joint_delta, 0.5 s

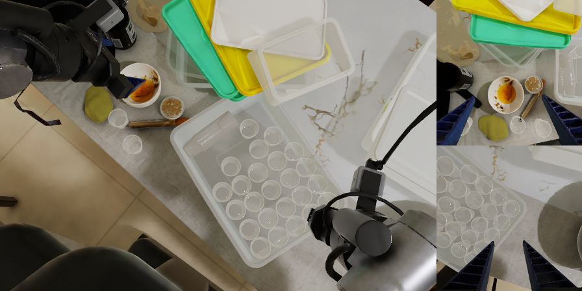R joints -79 -76 73 -134 -73 73 -25, 316 -184 145, 25 7 -97, 27 -96 0, 46. L joints -3 38 25 -138 53 101 86, 345 312 178, 55 -16 -82, -27 -96 1, 103. Camera 186 -15 821, 19 13 -97, 57 -82 0

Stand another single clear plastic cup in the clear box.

R506464495499485484468501
